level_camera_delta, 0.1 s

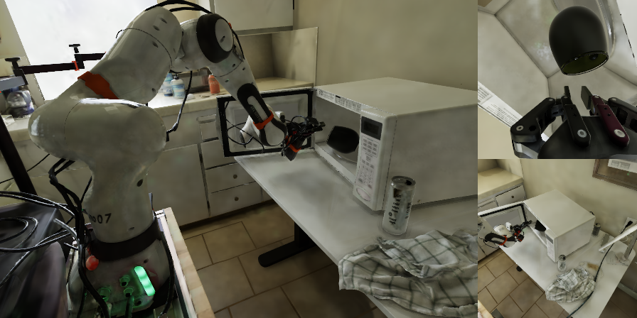R 310 352 1025, 95 3 30, -19 82 54, 26. Camera 516, -4 42 91, 100 9 0

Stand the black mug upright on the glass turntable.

R506498508473488493501
